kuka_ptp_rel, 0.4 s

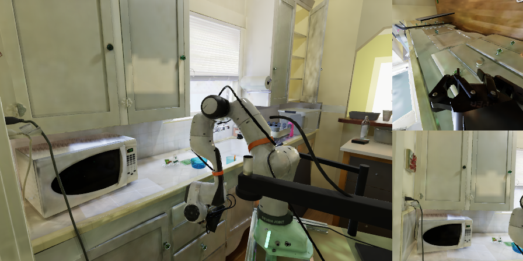R joints -25 40 22 -145 -105 107 108, 343 -182 -147, 10 -85 -52, 24 53 -81, 58. Camera 8 795 549, 37 -90 -21, -93 -38 0

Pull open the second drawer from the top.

PTP_REL {A1 5.92, A2 12.53, A3 -4.78, A4 8.09, A5 -5.42, A6 -5.42, A7 4.28}
GRIP(57.6)
